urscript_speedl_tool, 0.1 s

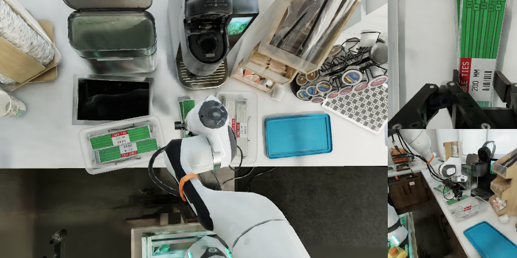R 130 864 62, 0 100 -1, -100 0 -6, 48. Camera 891, 16 98 6, 99 -16 0

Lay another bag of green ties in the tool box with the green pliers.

speedl(in_tool([-0.006, -0.001, -0.113, 0.00, 0.00, 0.00]), a=5)
rq_move(231)
